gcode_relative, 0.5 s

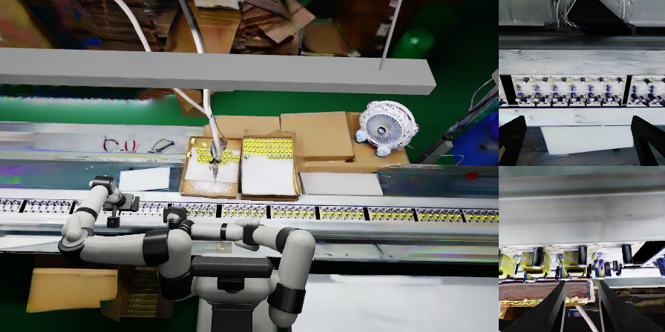R 351 282 0, 63 0 -78, 3 100 2, 28. L 308 479 119, 0 1 -100, -1 100 1, 89. Camera -111 -29 1288, 48 -1 -88, 2 -100 2

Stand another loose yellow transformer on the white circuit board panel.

T1 G91 G1 X28.2 Y-65.7 Z40.3 A0.4 B2.1 C-0.9 S28.4
